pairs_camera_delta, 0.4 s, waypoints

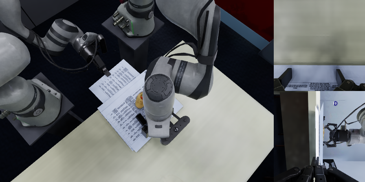R -135 -79 836, 65 71 -28, 0 -36 -93, 2. L 87 147 745, 10 46 88, -74 62 -25, 88. Camera 755, 0 -36 -93

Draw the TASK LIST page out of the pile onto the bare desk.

R: position x=-13 y=-14 z=+4 rotation rx=-0.1 ry=+0.0 rz=+0.0 grip=-2 | L: position x=+0 y=+0 z=+0
